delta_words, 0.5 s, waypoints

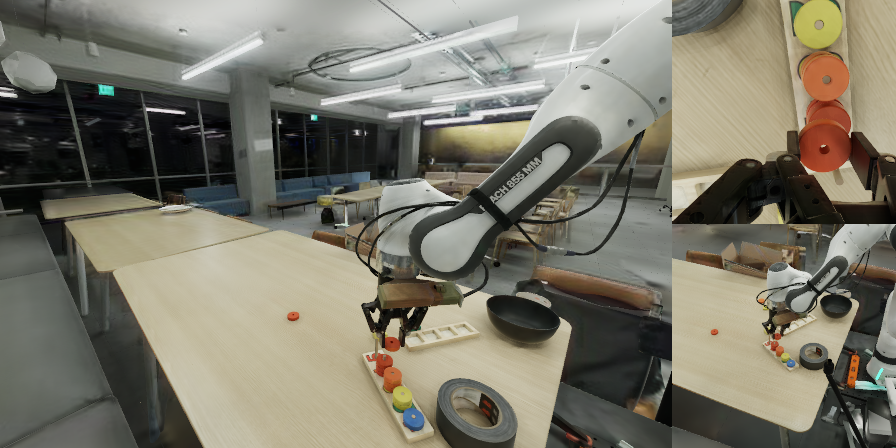R 118 392 504, -1 100 3, -99 -1 -11, 36. Camera 488, 0 25 97, 100 1 0

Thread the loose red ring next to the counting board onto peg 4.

R left 14 down 21 away 2 tipnear 1 ccw 10 tipright 1 close 36
